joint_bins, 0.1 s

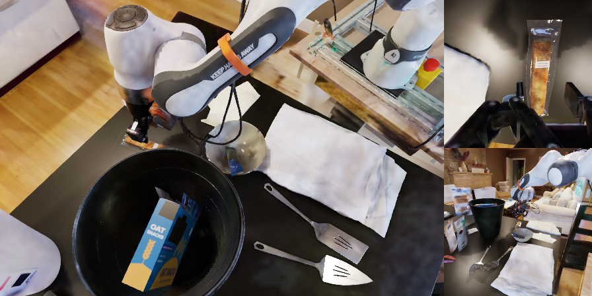R joints -2 52 -27 -79 28 132 25, 705 -293 83, 11 -4 -99, 87 49 8, 50. Camera 816 124 737, -30 -34 -89, -74 67 0

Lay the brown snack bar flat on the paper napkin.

127 131 129 130 128 129 128 144
